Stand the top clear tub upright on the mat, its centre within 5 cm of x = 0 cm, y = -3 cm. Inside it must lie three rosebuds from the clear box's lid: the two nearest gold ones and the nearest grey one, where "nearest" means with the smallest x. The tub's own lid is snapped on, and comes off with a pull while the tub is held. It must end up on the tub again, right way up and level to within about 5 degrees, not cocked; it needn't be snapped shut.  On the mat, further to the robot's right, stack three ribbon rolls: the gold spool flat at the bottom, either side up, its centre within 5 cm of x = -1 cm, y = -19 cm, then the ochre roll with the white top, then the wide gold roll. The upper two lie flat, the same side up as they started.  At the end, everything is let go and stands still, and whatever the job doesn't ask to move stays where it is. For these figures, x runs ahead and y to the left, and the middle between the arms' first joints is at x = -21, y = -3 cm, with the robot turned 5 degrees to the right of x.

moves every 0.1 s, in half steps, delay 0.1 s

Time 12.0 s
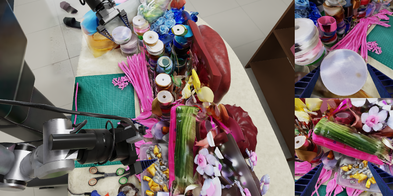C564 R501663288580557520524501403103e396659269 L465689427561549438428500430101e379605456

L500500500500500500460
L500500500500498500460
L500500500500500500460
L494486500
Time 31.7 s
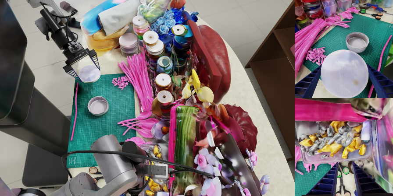C564 R492690264526597500499500400034e423635236 L430699374555550433422500437097e360611451

R502498504
R502498504
hold
hold
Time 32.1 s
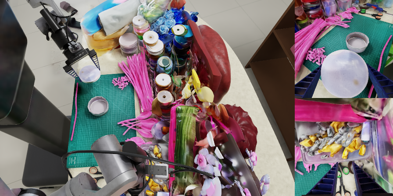C564 R492690264526597500499500400034e423635237 L430699374555550433422500437097e360611451

hold
R504510500500506500494
R508522498500512500494
R506526500500508500489
R504522500500504500492e504488492
R504522500500502500495e504484488
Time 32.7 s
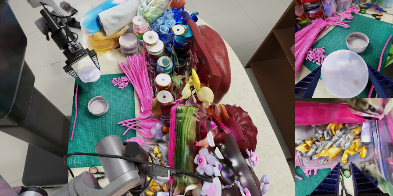C564 R494694264526596499494500400023e423635237 L430699374555550433422500437097e360611451

R504520496
R504520500
R504520500
R502514500500500502494
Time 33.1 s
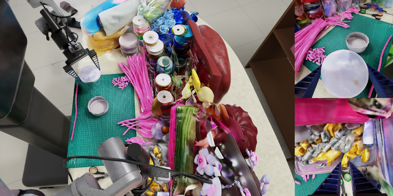C564 R495698264526596498493500400020e423634236 L430699374555550433422500437097e360611451

R500506500500500502494
R500500502500500500490
R500500502500500500491
R498500502500500500492
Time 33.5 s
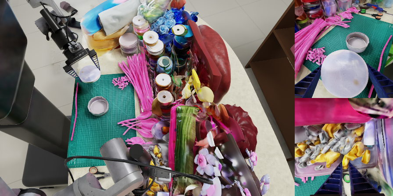C564 R495699264526597498493500400015e424634237 L430699374555550433422500437097e360611451

R498500500500500500495
R500500500500500500495
R500486504500500500504
R500472510
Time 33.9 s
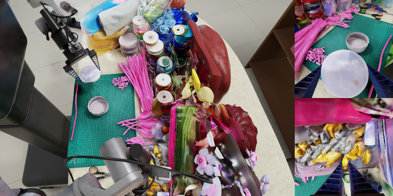C564 R495699264526597498493500400015e424634237 L430699374555550433422500437097e360611451

R500456512e514472484
R498448504e512464478
R500468500
R500490502
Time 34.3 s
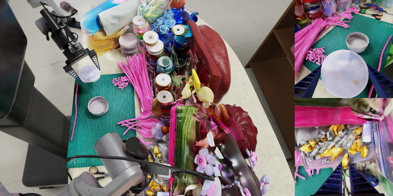C564 R494691265526597498493500400015e426630234 L430699374555550433422500437097e360611451

hold
hold
R488500518
R476502534
R466508550
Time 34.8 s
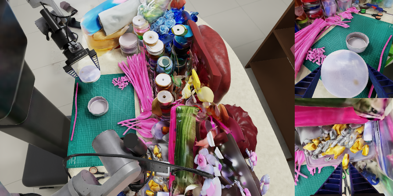C564 R493690268526597498493500400015e426630235 L430699374555550433422500437097e360611451

R459508556e504500504
R459508558500498502500e508494502
R463504556
R461504558
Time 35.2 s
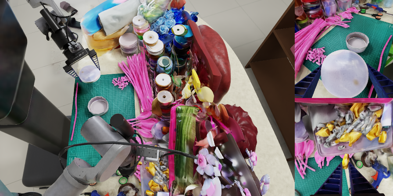C564 R485692279525597498493500400015e426631236 L430699374555550433422500437097e360611451

R459506562500498502500
R476502538e518486502
R476502538e520478498
R470502546
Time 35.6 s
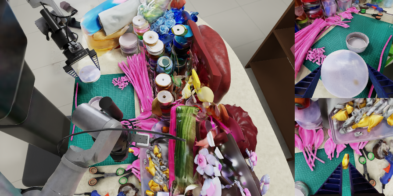C564 R477693289524597498493500400015e428633240 L430699374555550433422500437097e360611451

R457506564
R476502538
R476504538e522484510
R468504548500500502500e530482518
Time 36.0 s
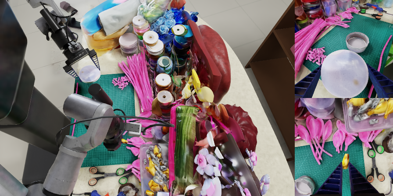C564 R471694299524597498493500400015e431634244 L430699374555550433422500437097e360611451

R459504558
R476502538
R476504538
R468504548e528490532
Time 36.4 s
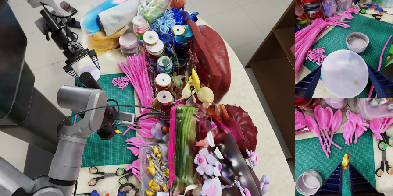C564 R464695308523597498493500400015e435633249 L430699374555550433422500437097e360611451

R457506562e534486540
R480502536
R476504538
R468504548500500502500e522494544
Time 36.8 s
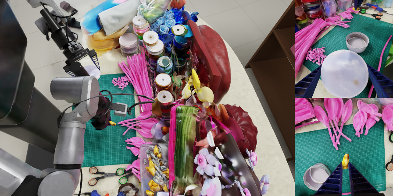C564 R458696317523597498493500400015e439632256 L430699374555550433422500437097e360611451

R457506562e525490552
R482502534
R476506536
R468508548
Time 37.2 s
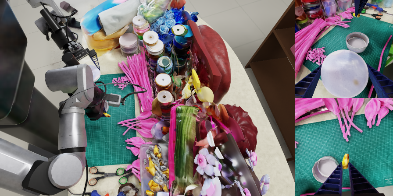C564 R451697327522598498493500400015e442632265 L430699374555550433422500437097e360611451

R457510560e517488562
R480506534e526470536
R488522526
R480538532500500502500
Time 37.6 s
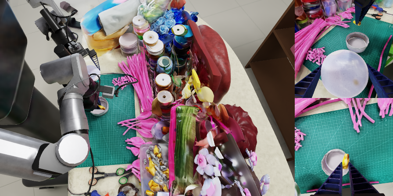C564 R445699336522598499494500400015e445630274 L430699374555550433422500437097e360611451

R478530526e506494528
R492530510e510486516
R502532504
R498534502
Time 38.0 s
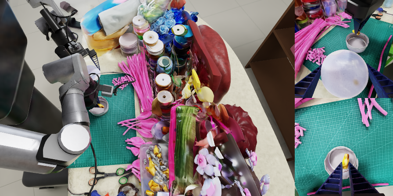C564 R442706340520598499494500400015e445630279 L430699374555550433422500437097e360611451

R496528504
R498522500
R498518500e506492506
R498516500e508490506
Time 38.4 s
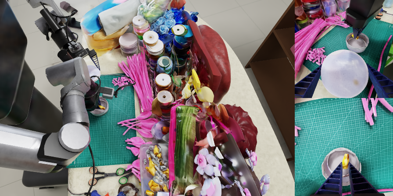C564 R441711341520598499493500400015e444632279 L430699374555550433422500437097e360611451

R504512500
R502514500
R500514500
R498512500
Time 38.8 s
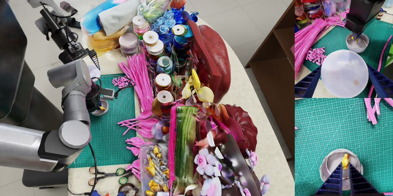C564 R442714341521598499494500400015e444631280 L430699374555550433422500437097e360611451

R500508500500500500514
R500504500500500500509
hold
hold
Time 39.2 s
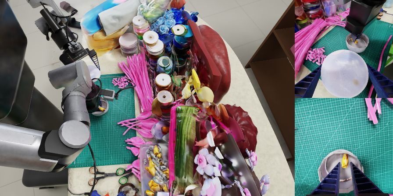C564 R442715341521598498493500400024e444631280 L430699374555550433422500437097e360611451

hold
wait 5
R500478500
R500458500
R510426492
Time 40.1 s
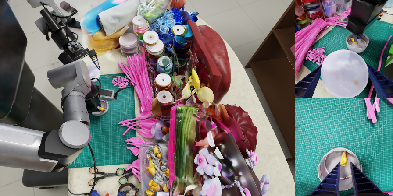C564 R441713340520598498494499400024e445630280 L430699374555550433422500437097e360611451

R518408480
R530432464502502494500
R536464450500504490500
R535480438498504492500e517458446
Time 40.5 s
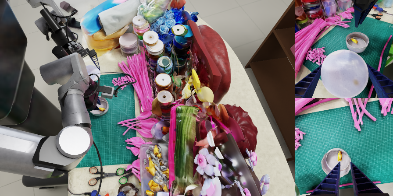C564 R445700334522597498493500400024e449624274 L430699374555550433422500437097e360611451

R520486464e514460468
R524490462500500494500
R531494448500500494500
R537494434498502494500
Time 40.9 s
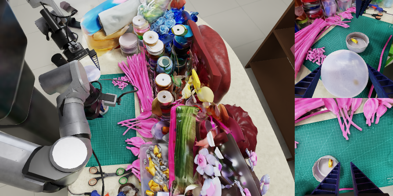C564 R451697325526596498491500400024e450618265 L430699374555550433422500437097e360611451

R518496462
R520496462500502496504
R529494448500502494500
R535494432498504494500
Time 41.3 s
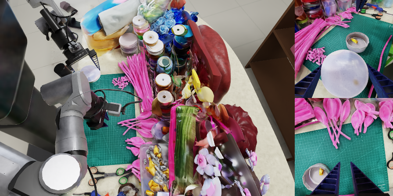C564 R457696315530595497490500401026e449614255 L430699374555550433422500437097e360611451

R518496460
R520496460500502496500
R529494448500502494500
R535494434498504494500
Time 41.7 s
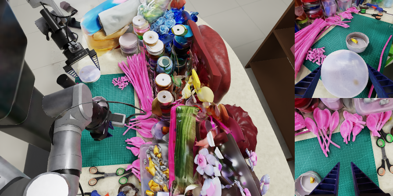C564 R462695305533594496488500401027e446610246 L430699374555550433422500437097e360611451

R518496462
R520496460500502496500
R529496446500502494500
R535494432498504492500
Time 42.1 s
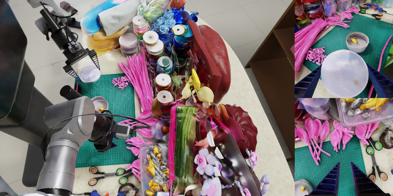C564 R468695295536593495487500401027e442606237 L430699374555550433422500437097e360611451

R520496460
R520496460498502496505e476494472
R531496446500502496505e466490464
R539492434500504494500
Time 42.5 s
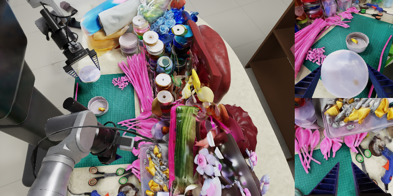C564 R473694284540592494487499401030e437603230 L430699374555550433422500437097e360611451

R524494460500504496500
R522494460500504496500
R533492448500502494500
R539492432498504492500
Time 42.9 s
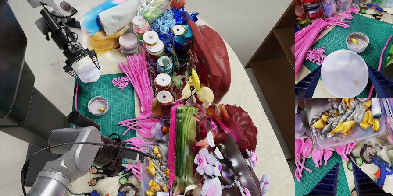C564 R479693274542590493485500401031e431599224 L430699374555550433422500437097e360611451

R524494460500502494500
R520494462500504496500
R524494460500502496500
R526494454498504494500
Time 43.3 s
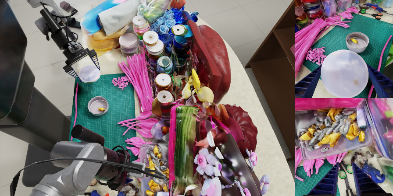C564 R484692265545589492484500401031e427595221 L430699374555550433422500437097e360611451

R520496466
R516496472
R510496482
R508496486500502498500
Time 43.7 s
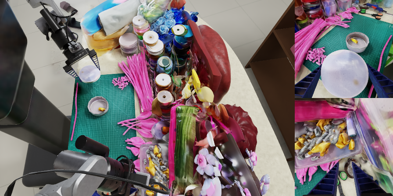C564 R488692258547588491482500402031e425593219 L430699374555550433422500437097e360611451

R508496486
R510496484
R508496488500502498500e492506496
R508496488e492506496
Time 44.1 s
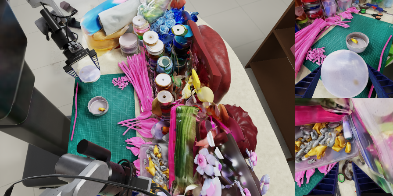C564 R489691256548587491482500402031e424593218 L430699374555550433422500437097e360611451

R508498488
R510496486500500498500
R506496492
R502496496
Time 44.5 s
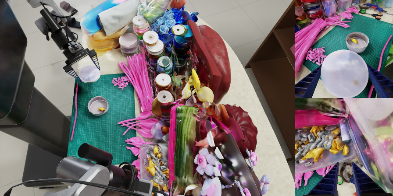C564 R490691253548587491482500402031e423593218 L430699374555550433422500437097e360611451

hold
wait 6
R508514500500500500494
R516526498500500500494
R516530496500500500493
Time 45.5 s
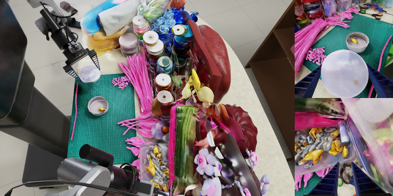C564 R492692253549587491482500402028e423594218 L430699374555550433422500437097e360611451

R510528494
R510526496
R510526496
R506516496498500500494
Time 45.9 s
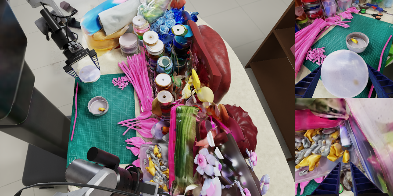C564 R495697253549587491482501402023e425597219 L430699374555550433422500437097e360611451

R500508498498500500494
R498504498500500500489
R496504498500500500490
R498502500500500500492
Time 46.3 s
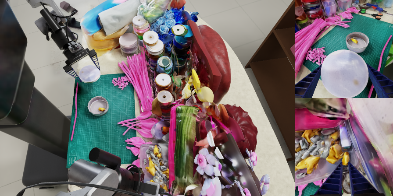C564 R495699253550586491482500402015e425599220 L430699374555550433422500437097e360611451

R498502498500500502495
R498502498500500502495
R496484500500502500504
R494466502
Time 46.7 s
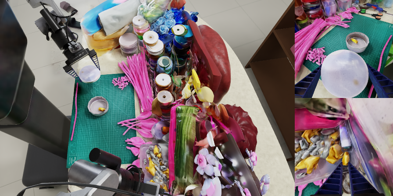C564 R495698252549587491481500402015e425598220 L430699374555550433422500437097e360611451

R498454506
R500450506
R502468504
R506486504
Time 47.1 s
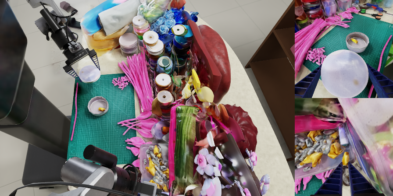C564 R493691252549587490480500402015e424594218 L430699374555550433422500437097e360611451

R506496504
R506496504
R504496504
hold
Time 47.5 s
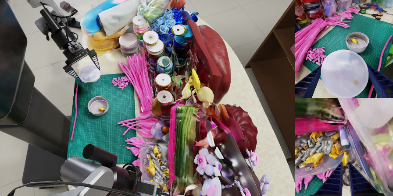C564 R493691253549587491481500402015e423593218 L430699374555550433422500437097e360611451

hold
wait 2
R488502518500498502500
R478504536500496502500
R467504554500492504500
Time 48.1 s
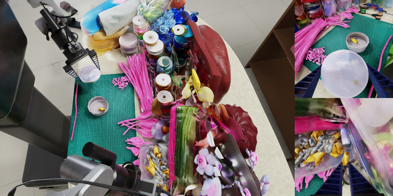C564 R492691255549587491481500402015e424594219 L430699374555550433422500437097e360611451

R461506560500492506500
R461506562500494504500
R461508560500494504500
R459508562500492506500
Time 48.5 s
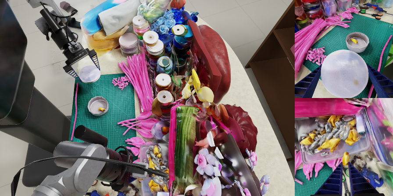C564 R485691267546588493486499401015e427597221 L430699374555550433422500437097e360611451

R459506562500492506500
R474504540500494502500e508524510
R474506538500494502500e508528512
R464508550500496504500
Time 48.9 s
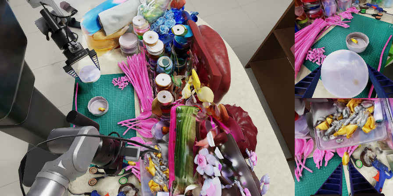C564 R479692277544589494491498400015e431602225 L430699374555550433422500437097e360611451

R457508564502494506500
R476504538502494504500
R474504538500494504500
R466506550498496504500
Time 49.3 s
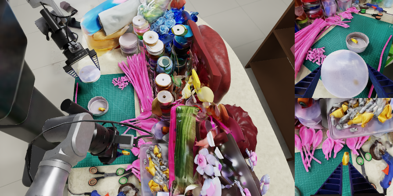C564 R472693287542591497494499400015e435607230 L430699374555550433422500437097e360611451

R457508566500492504500
R474504538500494502500e508530524
R474504536500496504500e508530524
R466508550500496504500
